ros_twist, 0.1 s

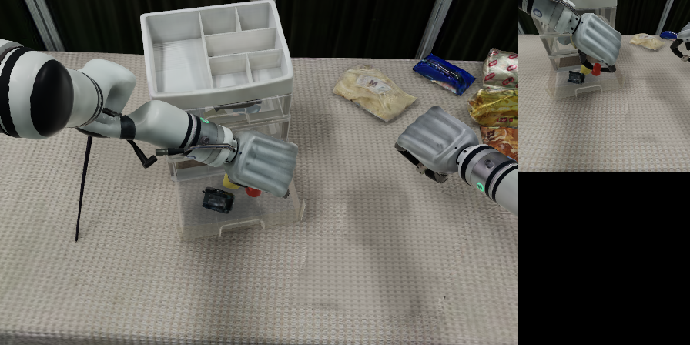R 485 -260 58, 0 1 -100, 75 66 1, 14, tips -19 104 106, -40 120 134, -36 84 80, -50 86 65, -64 81 48. L 442 21 42, 20 18 -96, -10 -97 -20, 21, tips -4 97 114, 16 118 144, 18 85 84, 34 85 74, 52 85 66. Camera 2 -1 712, 57 2 -82, 5 -100 1

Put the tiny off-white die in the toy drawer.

right_twist: {linear: {x: 0.000, y: 0.000, z: 0.000}, angular: {x: 0.00, y: 0.00, z: 0.00}}
right_gripper: {position: 0.008}
right_thumb: {thumb_x: 0.000, thumb_y: 0.000, thumb_z: 0.000}
right_index: {index_x: 0.000, index_y: 0.000, index_z: 0.000}
right_middle: {middle_x: 0.000, middle_y: 0.000, middle_z: 0.000}
right_ring: {ring_x: 0.000, ring_y: 0.000, ring_z: 0.000}
right_little: {little_x: 0.000, little_y: 0.000, little_z: 0.000}
left_twist: {linear: {x: 0.000, y: -0.001, z: 0.004}, angular: {x: 0.02, y: -0.01, z: -0.03}}
left_gripper: {position: 0.016}
left_thumb: {thumb_x: 0.000, thumb_y: 0.000, thumb_z: 0.000}
left_index: {index_x: 0.000, index_y: 0.000, index_z: 0.000}
left_middle: {middle_x: 0.000, middle_y: 0.000, middle_z: 0.000}
left_ring: {ring_x: 0.000, ring_y: 0.000, ring_z: 0.000}
left_little: {little_x: 0.000, little_y: 0.000, little_z: 0.000}
